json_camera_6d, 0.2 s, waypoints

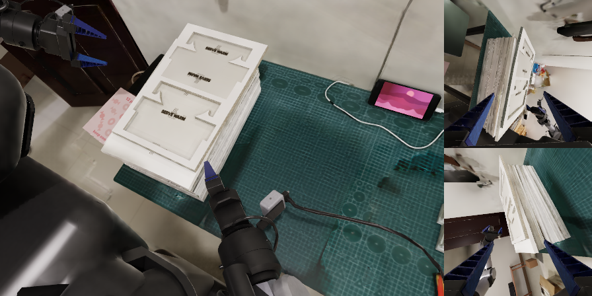R -16 69 623, -25 -64 73, 25 68 69, 102. L -324 -267 790, 95 13 28, 31 -40 -86, 103. Camera 798, -16 -42 -89
{"right": {"position": [-0.016, 0.069, 0.623], "rotation": [0.937, -0.350, 0.009, 0.249, 0.683, 0.687], "gripper": 0.102}, "left": {"position": [-0.324, -0.267, 0.790], "rotation": [0.000, -0.907, 0.422, 0.313, -0.401, -0.861], "gripper": 0.103}}

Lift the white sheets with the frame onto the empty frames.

{"right": {"position": [-0.010, 0.073, 0.628], "rotation": [0.940, -0.342, 0.001, 0.253, 0.697, 0.671], "gripper": 0.103}, "left": {"position": [-0.325, -0.264, 0.794], "rotation": [0.003, -0.904, 0.427, 0.321, -0.404, -0.857], "gripper": 0.103}}
